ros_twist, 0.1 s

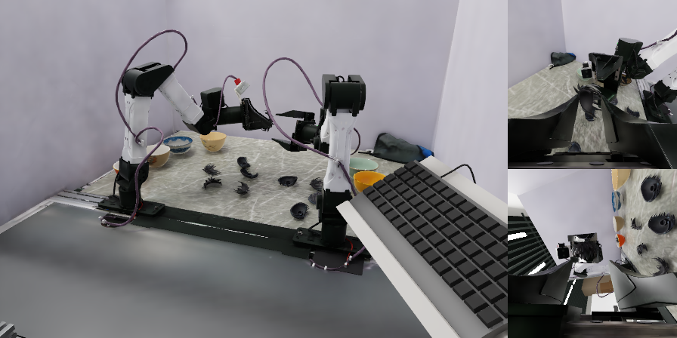R 326 -70 204, 43 90 -5, -25 7 -96, 79. L 339 -25 216, 32 -94 11, -94 -30 16, 46. Camera -875 -388 592, 87 30 -40, 32 -95 0

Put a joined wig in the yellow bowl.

right_twist: {linear: {x: 0.002, y: 0.005, z: 0.010}, angular: {x: 0.00, y: 0.00, z: 0.00}}
right_gripper: {position: 0.080}
left_twist: {linear: {x: 0.000, y: 0.000, z: 0.000}, angular: {x: 0.00, y: 0.00, z: 0.00}}
left_gripper: {position: 0.039}
